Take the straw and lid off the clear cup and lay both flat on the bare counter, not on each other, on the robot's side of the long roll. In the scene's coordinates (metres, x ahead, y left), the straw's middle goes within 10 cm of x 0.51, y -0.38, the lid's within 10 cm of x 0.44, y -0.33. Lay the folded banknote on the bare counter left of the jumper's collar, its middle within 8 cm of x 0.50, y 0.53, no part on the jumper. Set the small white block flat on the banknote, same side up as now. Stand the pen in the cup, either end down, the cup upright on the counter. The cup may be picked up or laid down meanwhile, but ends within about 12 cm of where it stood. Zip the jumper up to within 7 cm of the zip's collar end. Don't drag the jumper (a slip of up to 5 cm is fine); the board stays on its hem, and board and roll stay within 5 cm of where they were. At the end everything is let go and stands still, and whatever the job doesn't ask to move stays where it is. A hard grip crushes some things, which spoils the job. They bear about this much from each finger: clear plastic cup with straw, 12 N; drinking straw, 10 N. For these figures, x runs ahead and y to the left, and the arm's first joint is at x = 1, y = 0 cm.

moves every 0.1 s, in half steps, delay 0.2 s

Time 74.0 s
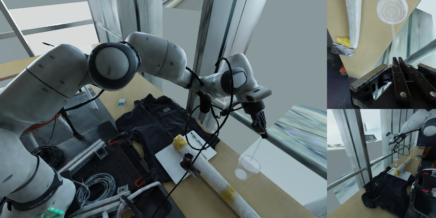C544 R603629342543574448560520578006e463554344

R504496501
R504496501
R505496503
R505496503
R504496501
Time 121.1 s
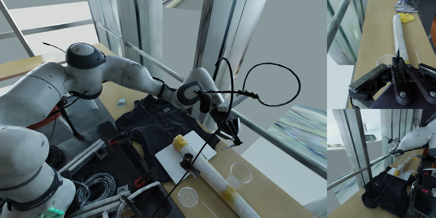C544 R579634334550556434421500439009e430575373

R553506445489498493491e548516478
R556512444489498491491e551518475
R550530456492498494491
R540548467496498495491
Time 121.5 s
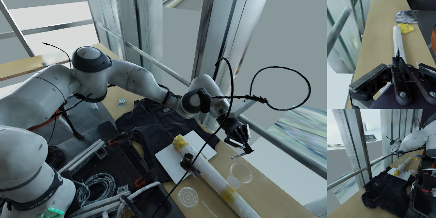C544 R584633325553549431421499439009e434577371

R528568483
R522582496
R515594502e533528478
R515600502e537528477
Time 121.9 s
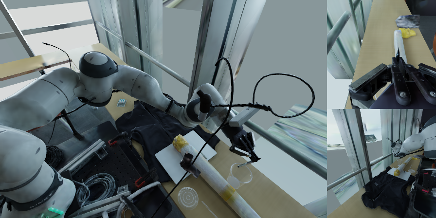C544 R587641321554546430421499438009e439581368

R515602500
R516598497
R518572497
R518564499e536512475
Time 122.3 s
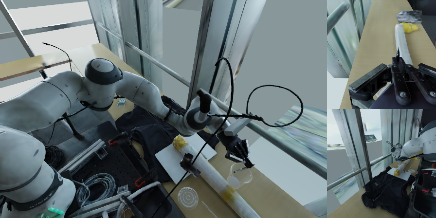C544 R587654321555546430422499438009e441585367

R516558499e536504475
R515554500
R512548499505502503491
R512542499505502503491
